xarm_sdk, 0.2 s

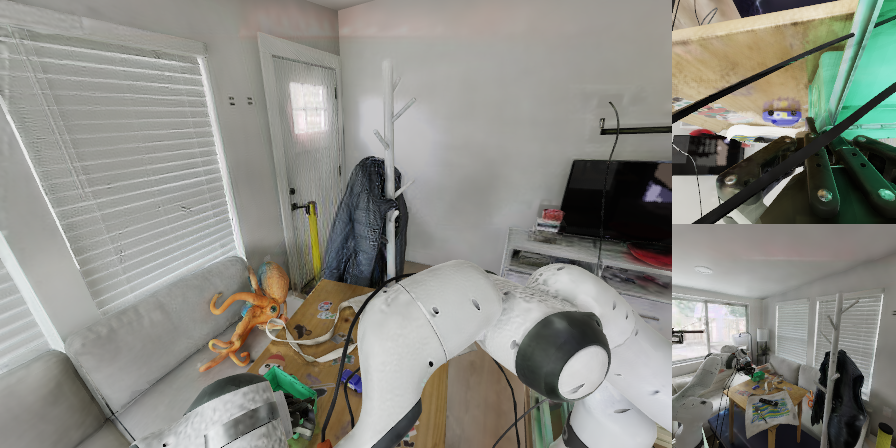R 539 289 57, -3 -79 -62, 100 -5 1, 3. Camera 256 576 618, 50 -78 -36, -85 -52 -6
arm.set_servo_cartesian([539.3, 289.0, 57.4, 179.3, 52.0, 86.6])
arm.set_gripper_position(31)

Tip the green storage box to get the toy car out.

arm.set_servo_cartesian([540.7, 289.0, 56.2, 179.8, 51.9, 87.6])
arm.set_gripper_position(0)
